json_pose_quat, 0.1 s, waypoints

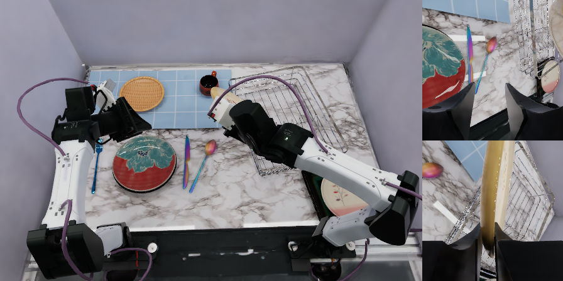R 299 -64 254, 78 26 -57, 61 -52 59, 11. L 298 233 241, 63 -50 -60, 1 -76 65, 40. Camera -166 43 953, 50 -1 -86, -1 -100 1
{"right": {"position": [0.299, -0.064, 0.254], "rotation": [0.111, 0.747, 0.475, 0.451], "gripper": 0.011}, "left": {"position": [0.298, 0.233, 0.241], "rotation": [0.327, 0.885, 0.120, 0.309], "gripper": 0.040}}

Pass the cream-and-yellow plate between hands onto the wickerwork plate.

{"right": {"position": [0.308, -0.049, 0.289], "rotation": [0.132, 0.681, 0.483, 0.535], "gripper": 0.000}, "left": {"position": [0.289, 0.209, 0.269], "rotation": [0.392, 0.872, 0.152, 0.252]}}
